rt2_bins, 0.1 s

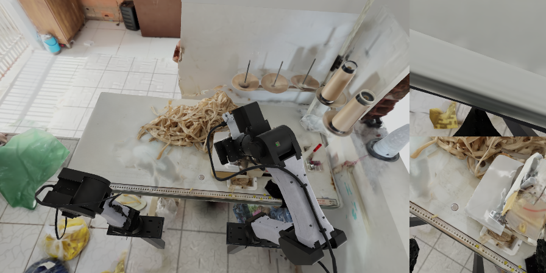R 210 -103 316, 43 25 -87, 50 -87 0, 94. L 103 430 -51, 42 8 -91, 31 -95 6, 0. Camera -138 -25 926, 53 1 -85, 7 -100 3

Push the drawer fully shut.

0 128 128 128 128 128 128 0 128 128 128 128 128 128 255
